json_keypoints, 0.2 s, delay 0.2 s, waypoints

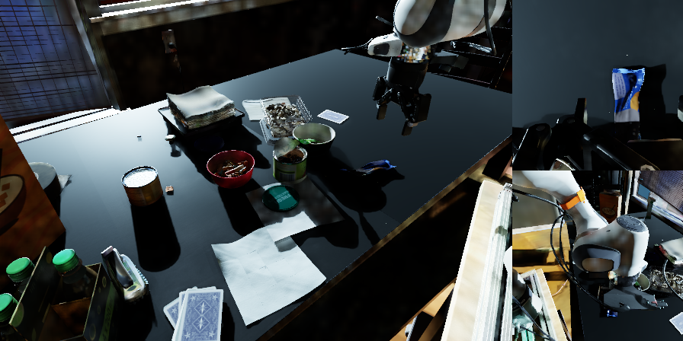R 336 -223 110, -1 0 -100, -82 57 1, 87. Camera 207 500 484, 49 -63 -60, -81 -59 -4
{"arm": {"points": [337.3, -223.2, 230.1, 380.1, -253.0, 109.5, 292.1, -192.6, 110.6]}}

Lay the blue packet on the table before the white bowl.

{"arm": {"points": [339.0, -224.4, 230.8, 383.1, -255.0, 110.8, 294.4, -194.2, 110.9]}}
